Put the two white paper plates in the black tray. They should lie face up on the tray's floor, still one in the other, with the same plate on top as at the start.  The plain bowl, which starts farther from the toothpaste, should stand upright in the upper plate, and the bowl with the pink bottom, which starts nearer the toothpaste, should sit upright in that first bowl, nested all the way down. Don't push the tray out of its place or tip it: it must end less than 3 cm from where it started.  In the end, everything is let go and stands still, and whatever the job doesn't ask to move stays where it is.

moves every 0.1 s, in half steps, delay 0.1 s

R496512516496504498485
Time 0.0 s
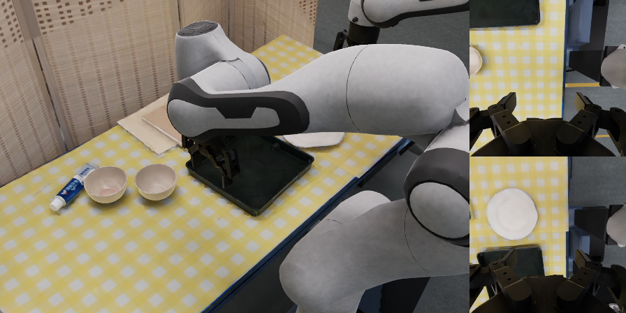C543 R578676515501600499567499426085e658590429 L487678424504600496571494430085e568589344

R491522532492508496485
R485534552488514494472
R480544565484518494482
R474556583482520493467
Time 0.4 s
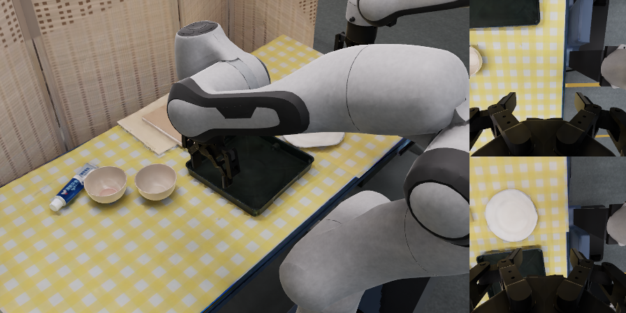C543 R578678518502600497565496424065e655588433 L487678424504600496571494430085e568589344

R469566593482520493476
R461578611474528489483
R454588625466536485492
R450598641460540483500
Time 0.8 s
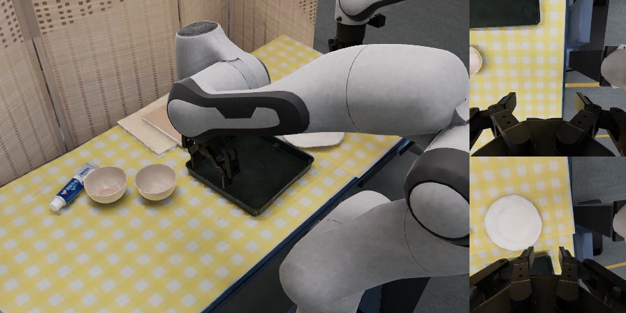C543 R575686530505599488556487418035e641583449 L487678424504600496571494430085e568589344

R448606651457542481500
R448608651455544479500
R446608651455544479500
R444606650455542479500
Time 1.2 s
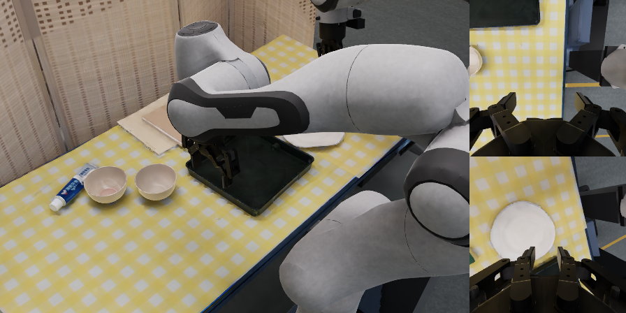C543 R570700550507595469536468412033e620586477 L487678424504600496571494430085e568589344

R444602650457540481500
R444602650464532485500
R444602650470526487500
R455608607478518489500
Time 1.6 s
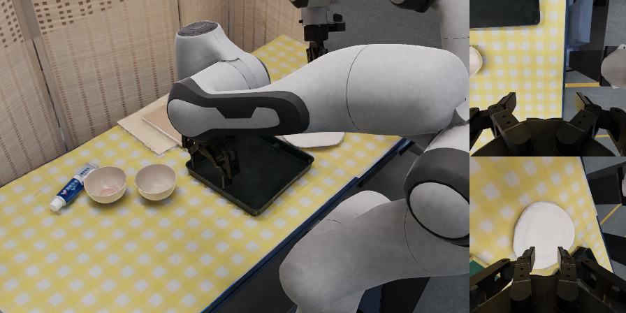C543 R563714570507587451516450415033e604604503 L487678424504600496571494430085e568589344

R462612565482512493500
R474598517488506496500
R482576488490504498500
R486540484494504500500
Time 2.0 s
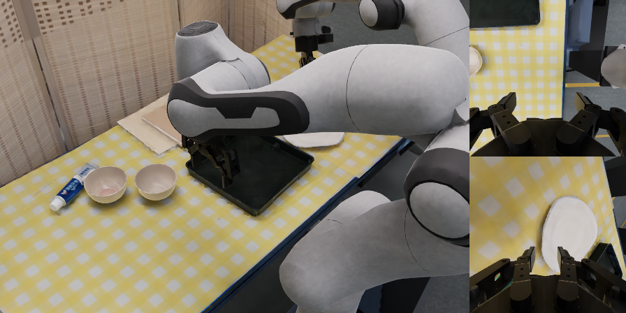C543 R560731580507583444510444418033e598623517 L487678424504600496571494430085e568589344

R488514490
R488500498
R490498500
R490498500
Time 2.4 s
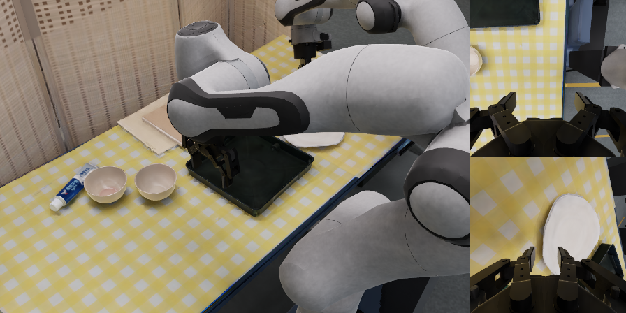C543 R560735578508581442510442419033e597625519 L487678424504600496571494430085e568589344

R490498500
R492498500
R496498498
hold
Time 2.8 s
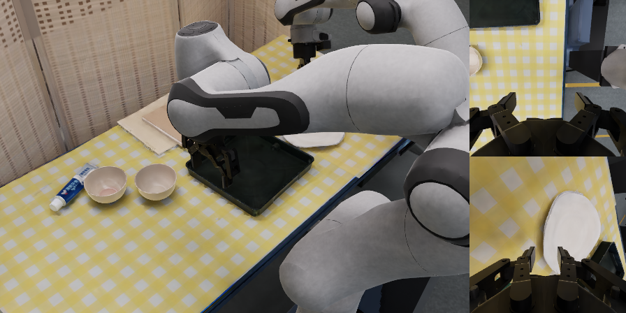C543 R559735578506582443509442419033e597625519 L487678424504600496571494430085e568589344

hold
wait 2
R506514486500502500500
R511532472500504500500
R513544462
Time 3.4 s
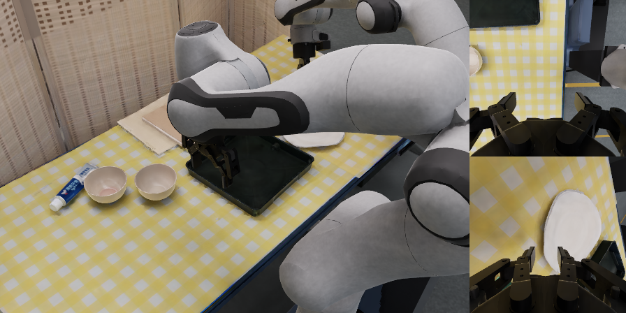C543 R558735578506582443508443418033e597625518 L487678424504600496571494430085e568589344

R515548456498504498500
R513540456
R509532460
R507518464
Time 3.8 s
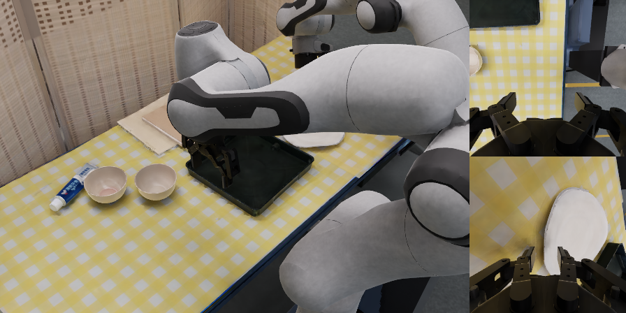C543 R560743574505581442506442419033e597625518 L487678424504600496571494430085e568589344

R505508466
R505500474
R505496482
R504494488
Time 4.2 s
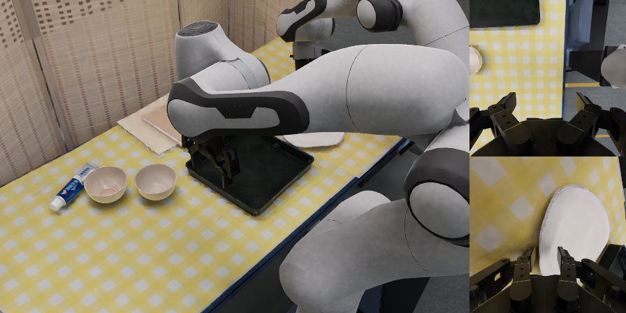C543 R560745570505581442506442419033e597623517 L487678424504600496571494430085e568589344

R504496492
R504498494500500500466
R502500496500500500466
R502502498500500500470
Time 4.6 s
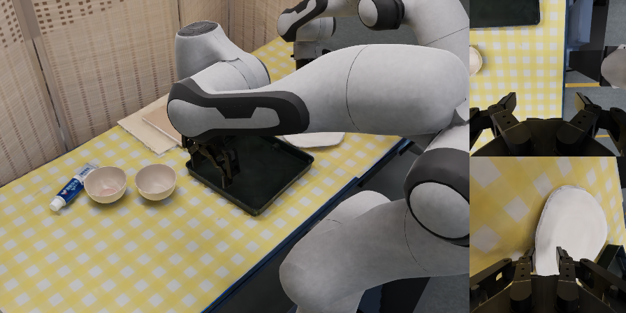C543 R560744569505581442506442419025e597622516 L487678424504600496571494430085e568589344

R500502500500500500480
R500502502500500500490
R500502502500500500491
R500504502500500500491
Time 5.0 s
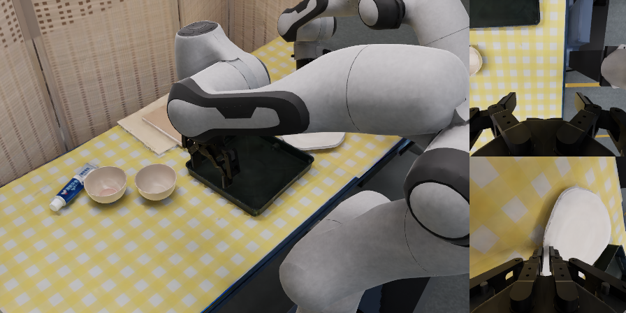C543 R560744568505582442506442419008e597621516 L487678424504600496571494430085e568589344

R500504502500500500491
R500504502
R500504502
R500504502
R500504502
R500486502
R500468502
R500448502
R500428502
R502404498
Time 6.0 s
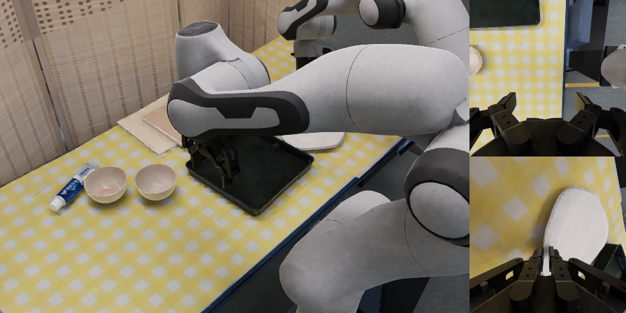C543 R560741569504582443506443418008e597620515 L487678424504600496571494430085e568589344

R506386496
R508374494
R510368494
R510384492498500496495
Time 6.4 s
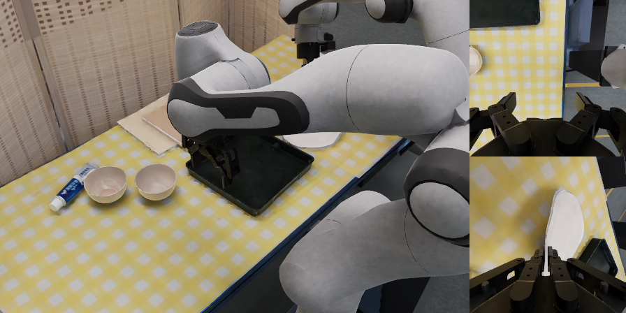C543 R559727570503582443507443418004e599614512 L487678424504600496571494430085e568589344

R512402492
R514434490498498494500
R516460490496498492496
R518478491496498492496
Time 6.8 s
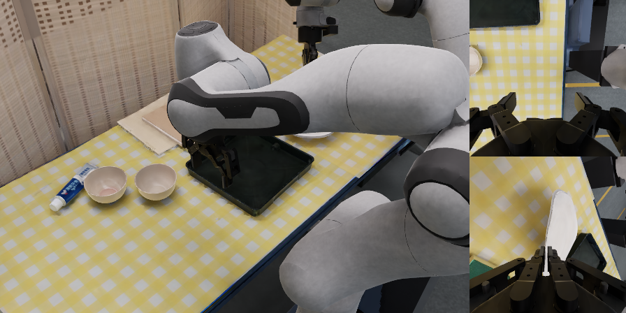C543 R558715570501583444507444418004e602609508 L487678424504600496571494430085e568589344

R518486491496498492496
R518486493496498492496
R518486493496498492496
R516488494498498492496
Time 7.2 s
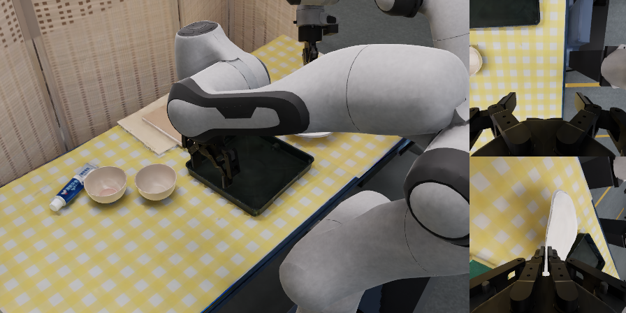C543 R559714569502582443507443418004e602609508 L487678424504600496571494430085e568589344

R510488498
R504490500
R500492502
R498496502
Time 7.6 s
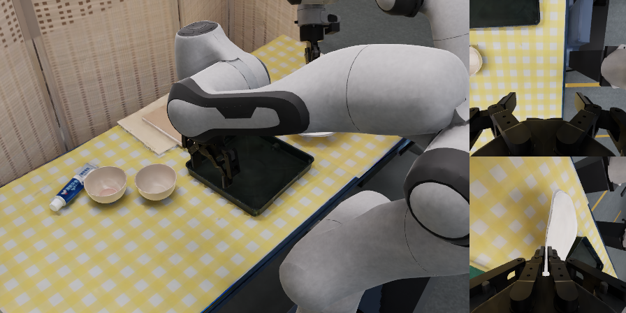C543 R561713569505582443506442418004e602608508 L487678424504600496571494430085e568589344

hold
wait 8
R484496488
R471488473
R442478444
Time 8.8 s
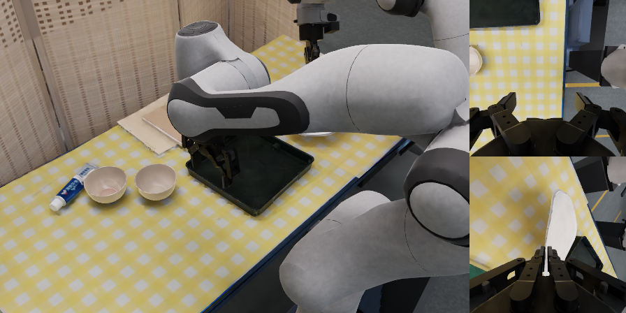C543 R560713568505582443506442418004e602608507 L487678424504600496571494430085e568589344

R420468420
R401468393
R391470375
R388478367500504504496
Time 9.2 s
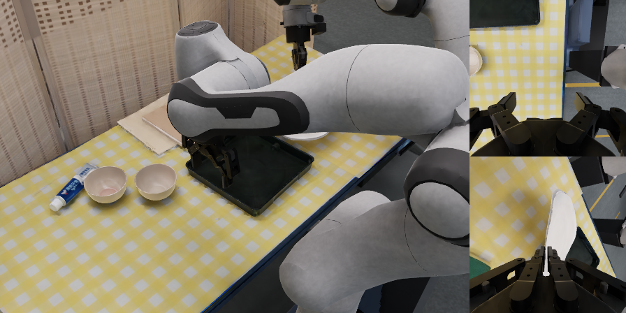C543 R548709559508582443506442419004e599606503 L487678424504600496571494430085e568589344

R388488369500506506496
R390496373502508506496
R391500377502510508496
R395504383502510508496
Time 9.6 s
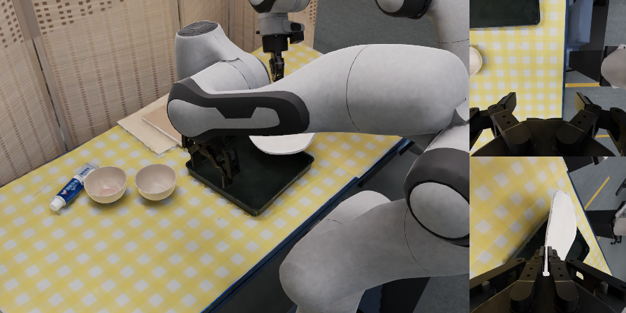C543 R529707540509581442506442419004e596603496 L487678424504600496571494430085e568589344

R399504387502508506496
R417516406502508506496
R432526424502508506496
R457542453500508506496 L492510512502500502484
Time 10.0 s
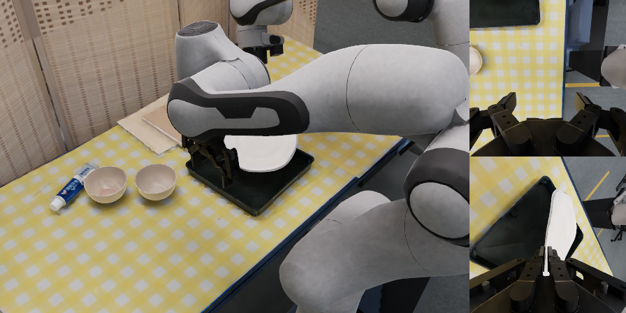C543 R514708523509582443506442419004e592603491 L487678424504600496571494430085e568589344

R475556473500508506496 L483520524504500504484
R486568490498510506496 L475532537504500504472
R492574496498510506496 L471546545504500504481
R492574498498508506496 L464562561506500506474
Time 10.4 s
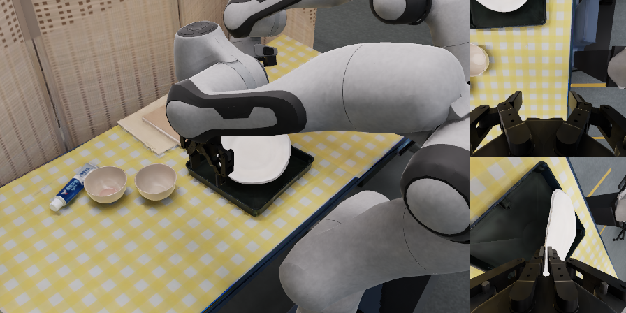C543 R510714518508582443506443418004e589604491 L484679427501600499571498429066e566588346

R492574498498506508496 L458572575506500506480
R490572506498504508496 L447588595510498510490
R490570512500504510496 L437600608514498512500
R489570522500504510496 L429608620516496514500
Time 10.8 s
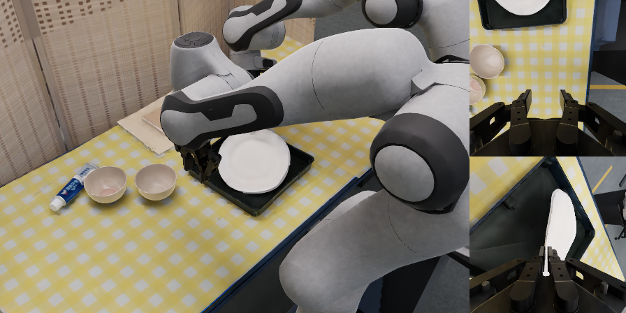C543 R510724519508582443504442418004e587608493 L476687437494600505570507429042e558585354

R489572528500504508496 L426614626518496514500
R487576530500504508496 L424614628514496510500
R485580532500502508496 L420614628510498506500
R485578528500502508495 L431618608
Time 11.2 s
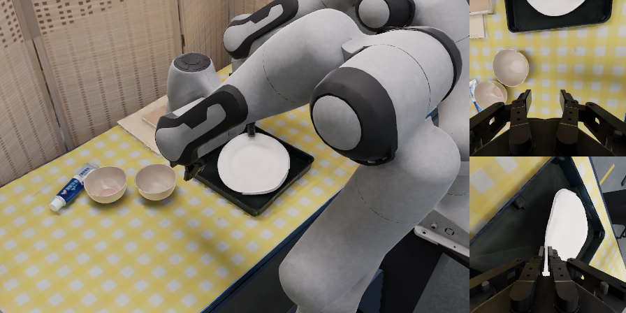C543 R511731521507582443504442418005e585611496 L465702453485598515569521431043e543582370

R485574524500502508495 L439624590
R486558518500502508494 L456616563
R486544512502502506494 L469602545
R486532508502504506494 L481568531
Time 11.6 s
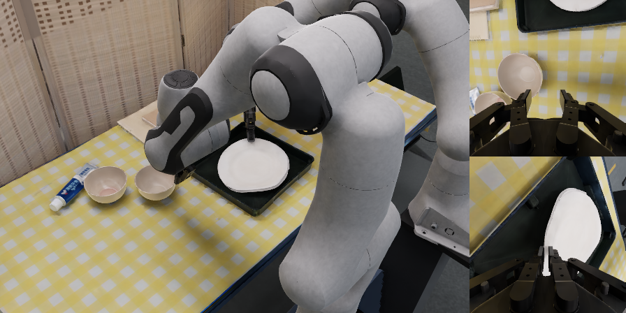C543 R511738524507581442504441419006e582616499 L458717464485598516569522431043e527585386

R486524506502504506493 L487538522
R486522506502504506524 L492514516
R486522506502504506524 L494504512
R488522506502502506523 L496502510
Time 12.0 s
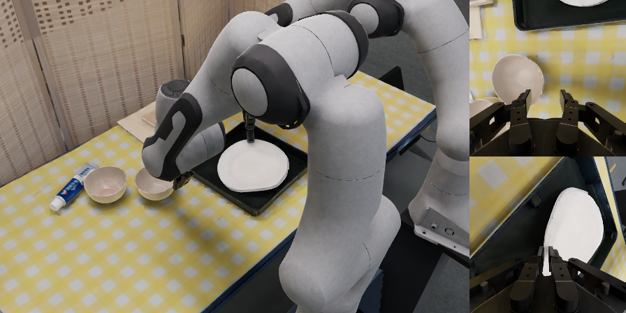C543 R510739524506581442504442419012e582617499 L456723466485598516570521431043e522588392

R494512502500500504513 L498506508
L500508504
R500492504 L500508502
R500490504 L498506500
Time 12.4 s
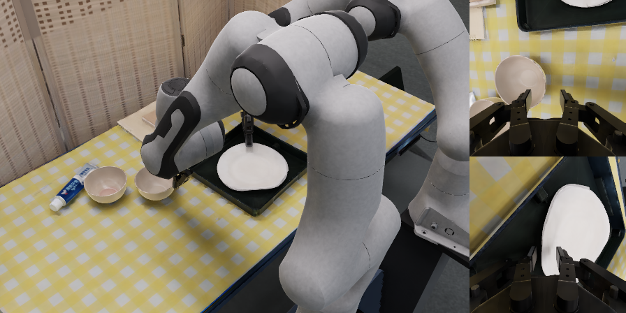C543 R509743524504582442505442419030e581619500 L456723467485598516570522432043e521588392

R502490500
R504492496
R506494494
R506494494
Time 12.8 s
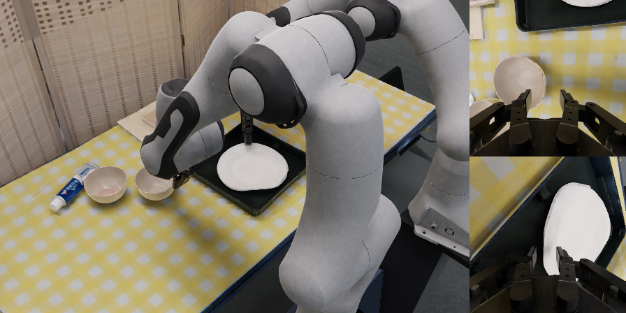C543 R508742525504582443505443418030e581619500 L456724467485598515570522432043e521589393

R506494496
R506494496
R506494496
R506494496
R506494496
R504496498
R504498498
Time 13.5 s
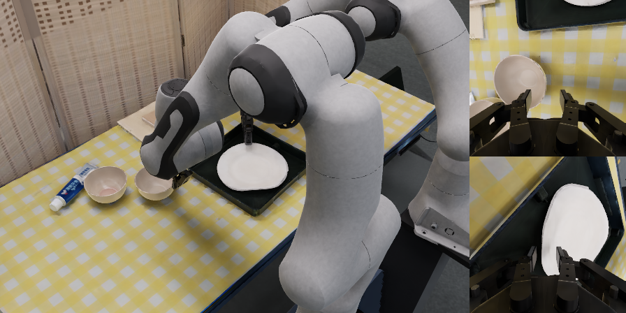C543 R508741525504582442505442419030e581618500 L456724467485598515570522432043e521589393

R504500498
R504502498
hold
hold
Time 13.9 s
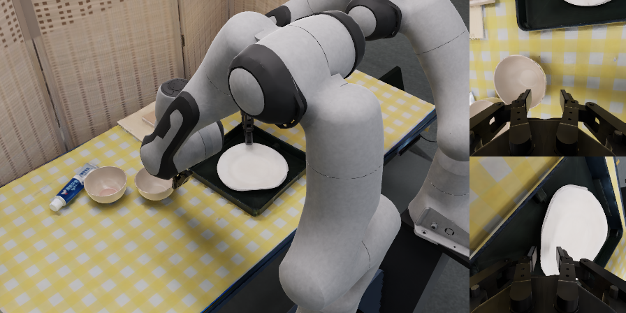C543 R509741525505581442505442419030e581618499 L456724467485598515570522432043e521589393

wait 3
R498482514 L500514502
R497466526 L498530506
R497442542 L494554510
R494426554 L492574512
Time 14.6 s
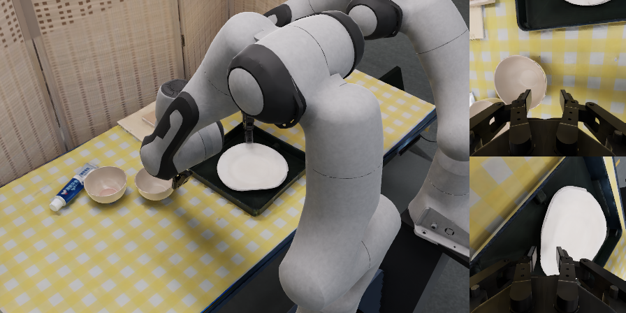C543 R509739526504582442505442418030e582617499 L456725467485598516569522431043e520589394

R508406568 L490578514
R524396577 L488572516
R556394586 L488556518
R580394590 L488542518
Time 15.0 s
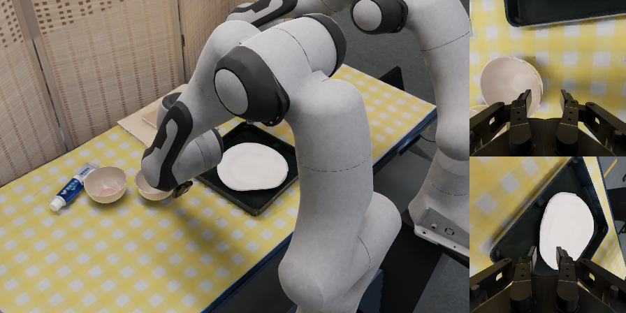C543 R511725534502581442505442419030e586614500 L455734468485598516569522431043e515593399

R599402595 L490528516
R609410595 L490516512
R615418597 L492510510
R615424597 L494506508
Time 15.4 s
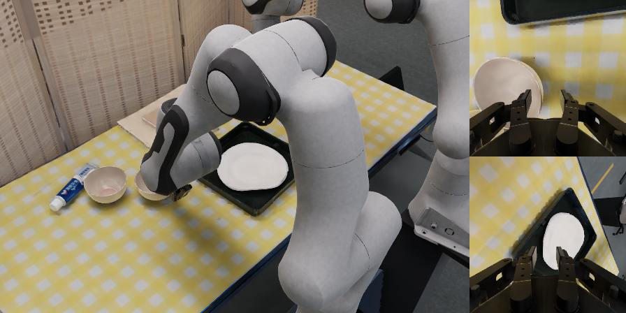C543 R525709548502581442505442419030e593608501 L454738469485598515569522431043e513595402

R609436593 L494506508
R603448591 L496508508
R584470576502496496500 L496508506500496502460
R566486564502496496500 L498506504500498502460
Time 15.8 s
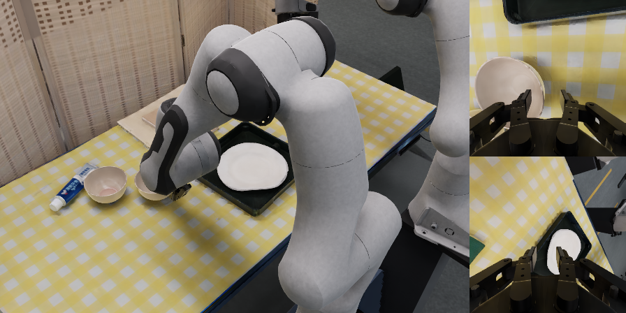C543 R542699561501581442505442419030e600606503 L454738469485598516569522431041e513596402

R539498541502496494500 L500504504500498500461
R517504524502494494500 L500502502500500500470
R504508514502494494500 L498500500500500500480
R500508512500494492500 L500498500500500500489
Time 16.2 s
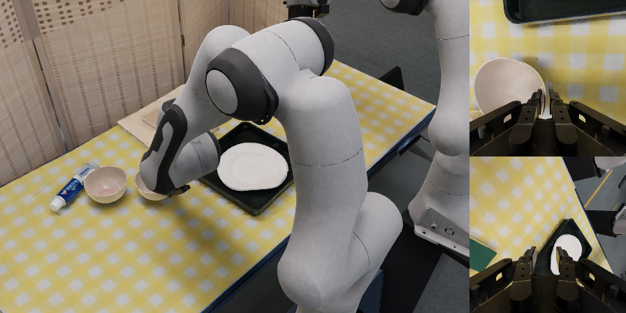C543 R548697566500581442505442419030e602606505 L454739470484598515570522432008e512596403

R502508512500494492500
R502508512502494492500 L502500496
R500510514502496494500 L502500496
R498508510 L502500496
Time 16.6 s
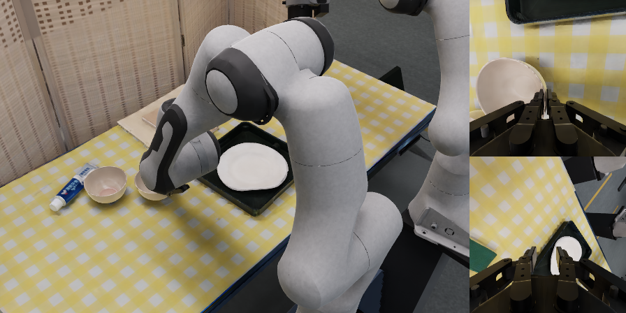C543 R549697566503582442505442418030e602606505 L453739470484597516570522432005e512596403

R498506506 L502478496
R498504504 L502456496
L502422496
L502390494
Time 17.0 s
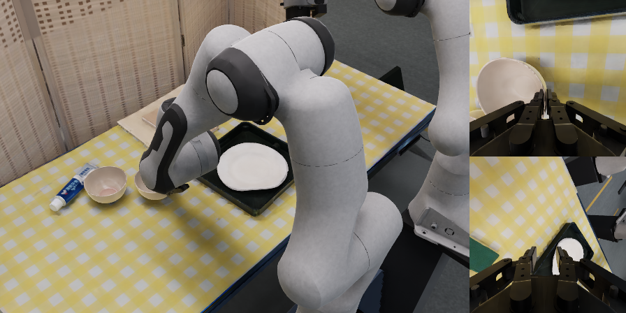C543 R548698568504582443506442418030e601608506 L453738470484597516570523432005e513595402

R500496498 L504384494
R502496498 L508390494
R502498498 L512424492
R502498496 L516456490
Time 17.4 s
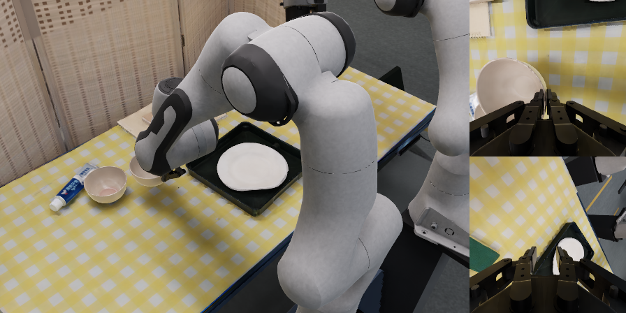C543 R548698568504582443505442418030e601608506 L452724471482597515570523432005e519591396

R502498496 L516482488
R502498496 L518494489
R502498498 L516494488
R502498498 L516492490
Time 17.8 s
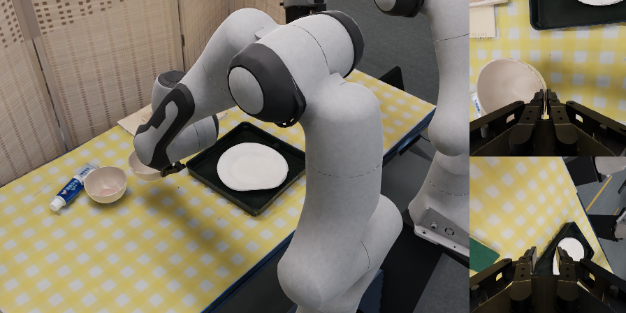C543 R548698568504582443505442418030e601608506 L452721471482597515570523432004e521589394

R502498498 L512490492
R502498496 L508490494
R502498496 L504490496
R500498496 L502494496
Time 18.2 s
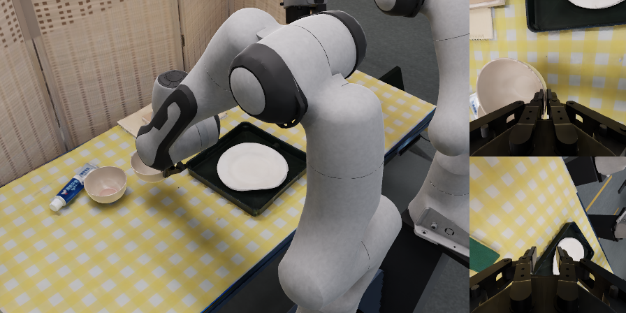C543 R548698568504582443505442418030e601608506 L453721470484598515570522432004e521589393

R500498496
R502498496
hold
L500504502
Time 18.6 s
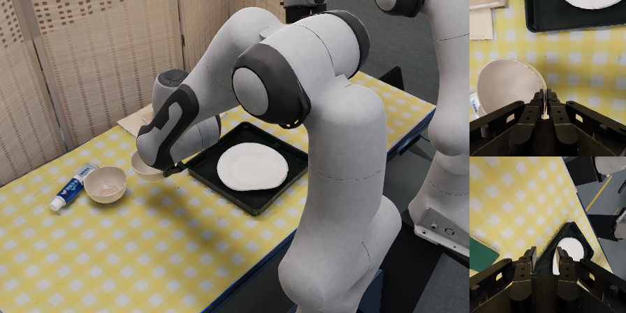C543 R548698568504582443505442418030e601608506 L454720469484598515570522432004e522588392

L498502504
L498502504
L498502504
L498502504
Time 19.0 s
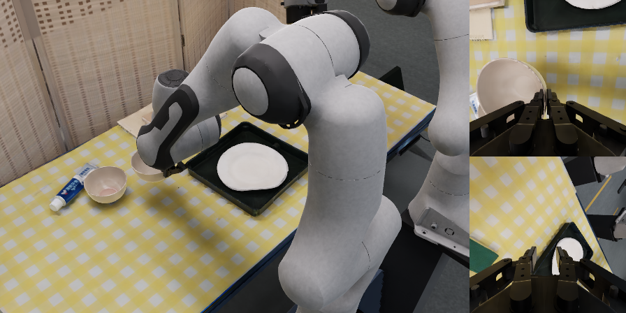C543 R549697567504582442505442419030e601607506 L454720469484598515570522432004e522588392

L498502504
L498502504
L522498511502508500496
L544494517502516500496
L583490528502528500496
L613486533500534500496
L641484536502548502496
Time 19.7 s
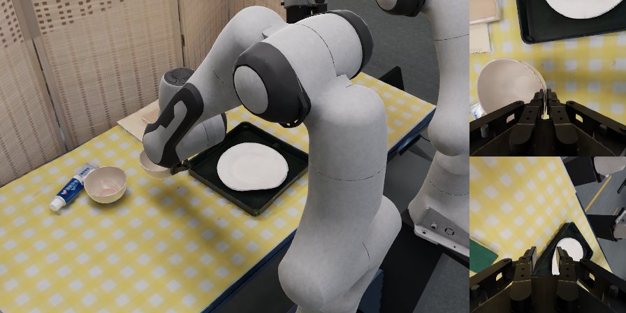C543 R549698567504582442505442419030e601607506 L460720473486598516564521426004e524588392

L657484538502558502496
L663488537502566502496
L661490537502568504496
L653496534504558504496
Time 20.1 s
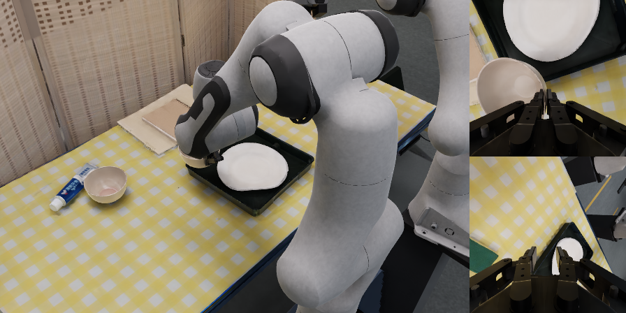C543 R549698567504582442505442419030e601607506 L484719480493598519539520410004e530586391

L643502532504548504496
L617514527504536504496
L593524523504528504496
L558536514504518502496
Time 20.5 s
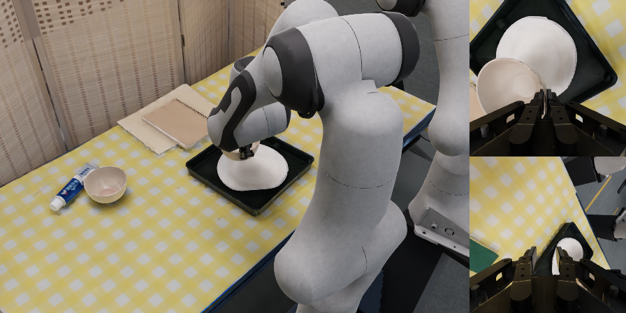C543 R549698567504582442505442418030e601607506 L506720486498598520516521403004e535585391

L530548509504510502496
L510560506504506502496
L500566504
L496562504
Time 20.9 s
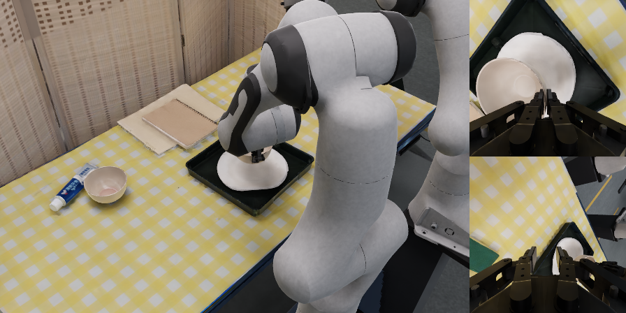C543 R548698567504582443505442418030e601607506 L513725487499598521510521403004e534587395

L494556506
L496548506
L496542510
L498528510
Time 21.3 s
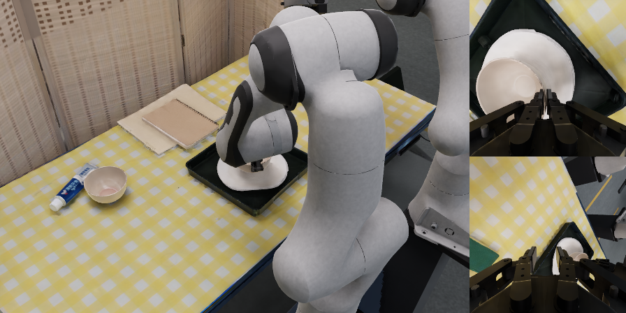C543 R548698567504582443505442418030e601607506 L513733486500598521509521403004e530589401

L498518512
L498508514
L496504514
L496502514
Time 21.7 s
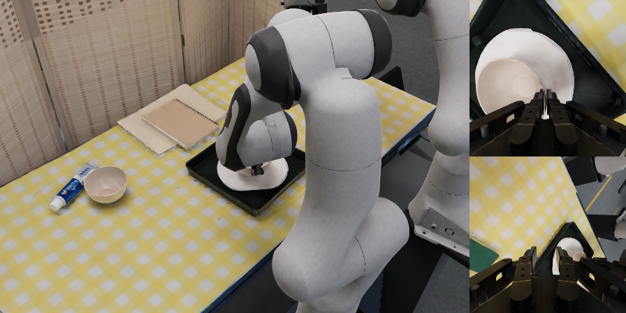C543 R548698567504582443505442418030e601607506 L513736486500598521509521403004e529591403

L496502514
L496504512502498502530
L498504508502498502530
L500504504500498500527
